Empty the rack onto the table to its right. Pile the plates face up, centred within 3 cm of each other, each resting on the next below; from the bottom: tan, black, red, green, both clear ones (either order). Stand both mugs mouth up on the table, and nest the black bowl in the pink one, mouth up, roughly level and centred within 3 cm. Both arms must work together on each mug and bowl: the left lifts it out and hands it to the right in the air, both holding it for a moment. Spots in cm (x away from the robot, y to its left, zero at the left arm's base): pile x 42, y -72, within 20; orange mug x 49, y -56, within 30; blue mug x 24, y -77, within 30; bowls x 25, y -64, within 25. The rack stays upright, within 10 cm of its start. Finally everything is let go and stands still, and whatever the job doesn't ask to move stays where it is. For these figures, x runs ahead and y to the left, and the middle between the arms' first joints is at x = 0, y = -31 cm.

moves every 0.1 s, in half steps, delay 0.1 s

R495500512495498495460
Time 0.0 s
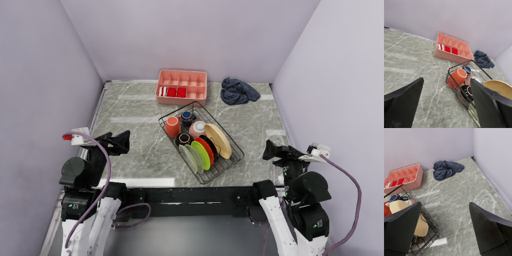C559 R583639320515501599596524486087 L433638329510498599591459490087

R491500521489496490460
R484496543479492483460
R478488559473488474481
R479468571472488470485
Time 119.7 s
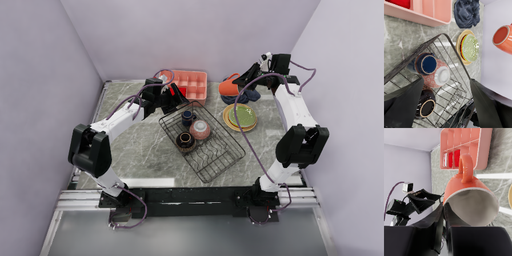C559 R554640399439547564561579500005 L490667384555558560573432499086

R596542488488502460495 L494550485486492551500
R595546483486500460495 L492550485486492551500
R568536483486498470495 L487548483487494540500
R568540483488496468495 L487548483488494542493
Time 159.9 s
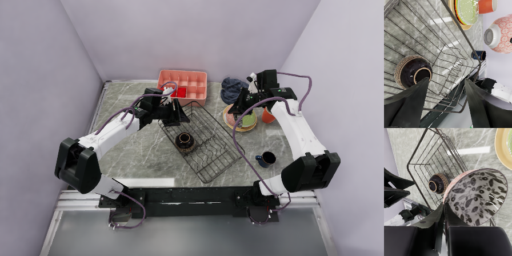C559 R546654365453575546584554497004 L493668359568562538571432482068

R595560483482504461497 L494532483507516544500
R596562480482504461497 L492532484507514546500
R596564478482504461497 L489532482505514546500
R595574476482502459497 L491532480505516546500
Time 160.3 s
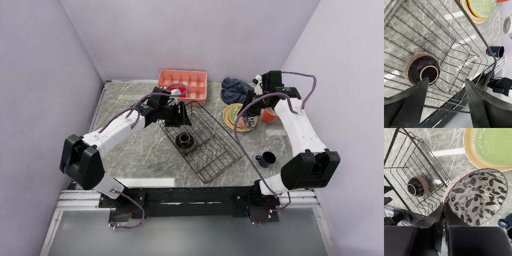C559 R559659367468582547592539495004 L494670357559572537581447476068

R594586470477502458497 L489532480505516546500
R591592469476504461497 L487532483507514546500
R592592473480504460497 L485530483505514546500
R591590477482504459497 L485528483508516548500
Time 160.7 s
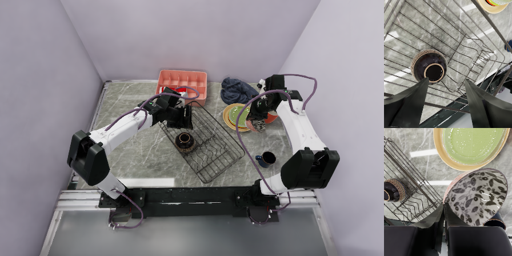C559 R570668365484588544597522492004 L496674355547581535587462469068

R587586478484502459497 L484526485507514546500
R587584478485504458497 L484526483505516546500
R588586480485504458497 L484526483506514548500
R585584479485504458497 L482522486505514546500
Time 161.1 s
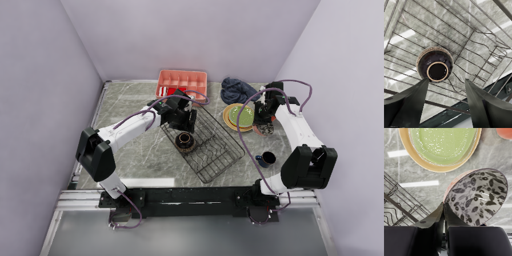C559 R581678364500590543600504491004 L497677354534587535591479463068

R582578480486504460497 L480520486506512540500
R574572482487504464497 L476514487504510532500
R567564479487504466497 L477510491502508526500
R559556479488504470497 L480506495501508522500
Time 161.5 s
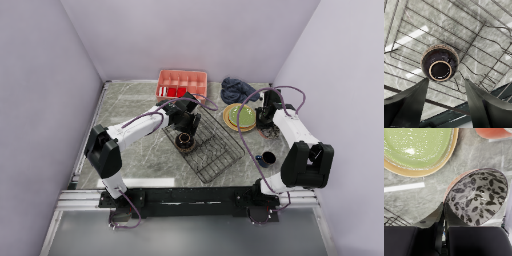C559 R589686364515590542599488491004 L497679353524590536591492459068

R552550477487504474497 L484506494503508520500
R542538477487506481497 L485506491500508516500
R539538476485506483497 L485504489500506515500
R534536473486506485497 L485504491499506513500
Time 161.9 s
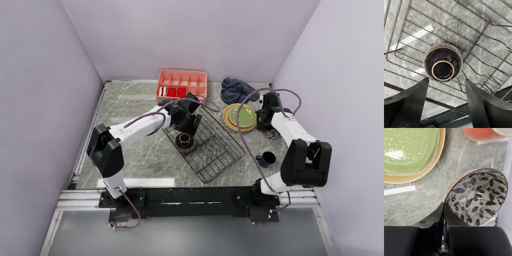C559 R593690365522587543598480490004 L496679353521591536591496458068

R533540469484506485497 L488502493500506510500
R535542467482506486497 L490502494500504508500
R535542467482506486497 L493500496500504506500
R533540467484506485497 L495500497
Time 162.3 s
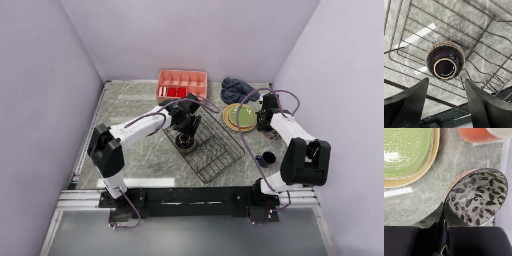C559 R595692365525586543597477490004 L495679352518592536590500456068

R529536466483504488497
R525530467483504490497
R521526468484504492497
R520526466484506494497
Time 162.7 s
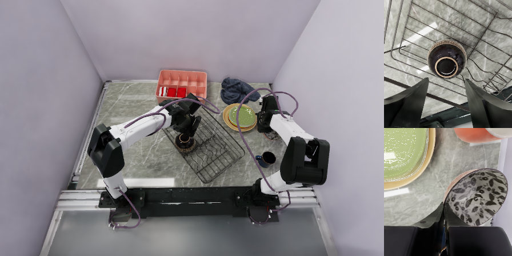C559 R596693365527586544596474490004 L494679352517592536590501456068

R520526466484506494497
R520528464482506494497
R517524467484506496497
R510518475487504497497
